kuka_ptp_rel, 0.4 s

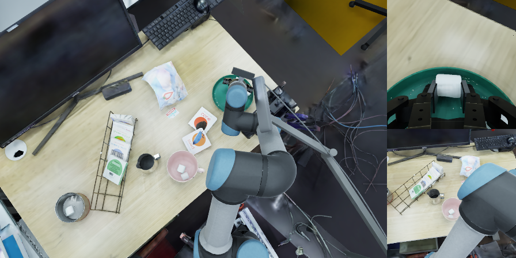R joints -237 -54 108 -177 -94 9, 479 -522 30, 24 -49 -84, -92 -39 -3, 26. Camera 284 3 1372, 14 -17 -98, -74 -67 1

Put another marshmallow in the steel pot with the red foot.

PTP_REL {A1 0.61, A2 -4.06, A3 1.67, A4 2.52, A5 -0.33, A6 0.60}
GRIP(22.7)
